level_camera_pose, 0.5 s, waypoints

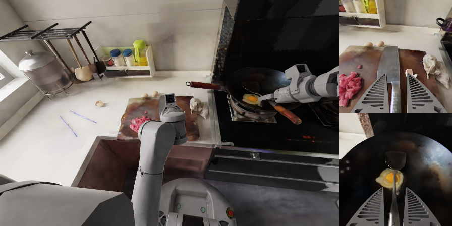R 436 511 484, -2 80 60, 100 1 3, 53. L -37 548 466, -7 67 74, 99 -1 10, 49. Base. Head 9 50. Camera 663, -7 76 64, 100 9 0
R609628371498580560600501503053 L491637366493567574599499510049 B500500500 E500500

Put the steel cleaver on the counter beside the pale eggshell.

R611604360499564577600498503055 L491637366494567574600499510049 B500500501 E500499
